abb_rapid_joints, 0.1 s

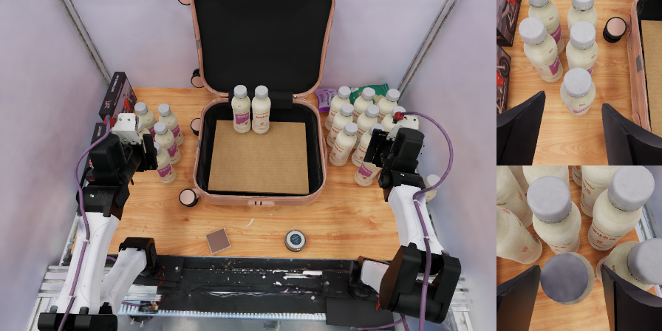R joints -9 67 45 -5 0 -1, 363 -361 183, 87 -13 -47, -14 -99 1, 59. L joints 3 38 44 -28 0 1, 264 322 247, 92 5 -39, 5 -100 -1, 57. Camera -189 -25 961, 51 6 -86, 10 -100 -2
T_ROB_R: MoveAbsJ [-9.0,66.9,44.6,-5.5,-0.2,-0.7], vmax, fine, tool0;
T_ROB_R: g_MoveTo 59.3;
T_ROB_L: MoveAbsJ [3.0,38.1,44.2,-28.3,-0.2,0.7], vmax, fine, tool0;
T_ROB_L: g_MoveTo 56.5;

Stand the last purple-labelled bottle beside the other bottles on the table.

T_ROB_R: MoveAbsJ [-8.8,66.1,45.2,-7.0,-0.1,-0.8], vmax, fine, tool0;
T_ROB_R: g_MoveTo 58.4;
